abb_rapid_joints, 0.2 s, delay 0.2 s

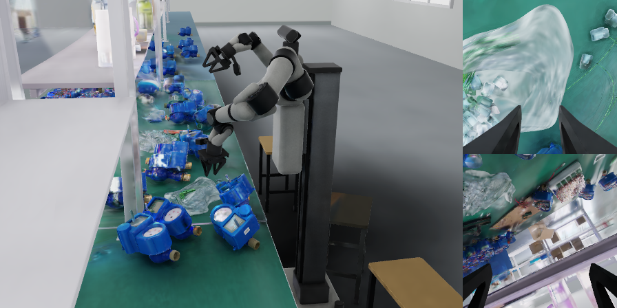R joints 47 67 127 -141 26 -39 -86, 278 -264 428, 78 0 -62, 34 84 43, 89. L joints -60 55 -84 -126 62 57 9, 297 95 93, 12 -17 -98, -90 -44 -3, 35. Camera 403 1860 814, -10 -93 -34, -99 10 0
T_ROB_R: MoveAbsJ [47.5,67.3,126.5,-141.3,26.3,-39.4,-85.5], vmax, fine, tool0;
T_ROB_R: g_MoveTo 88.9;
T_ROB_L: MoveAbsJ [-60.1,54.6,-83.8,-126.0,61.6,57.3,9.2], vmax, fine, tool0;
T_ROB_L: g_MoveTo 34.5;

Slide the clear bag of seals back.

T_ROB_L: MoveAbsJ [-59.3,52.5,-83.1,-123.6,64.3,57.8,9.8], vmax, fine, tool0;
T_ROB_L: g_MoveTo 35.0;
